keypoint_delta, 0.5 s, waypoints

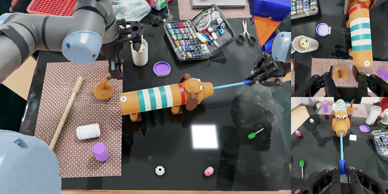R 335 771 476, -67 73 -12, -18 0 98, 16. L -100 706 483, 10 99 -2, 8 -3 -100, 56. Camera 854, -2 88 48, 100 2 0

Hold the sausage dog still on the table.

R500500500497500515503500485 L385591388649436532631432539
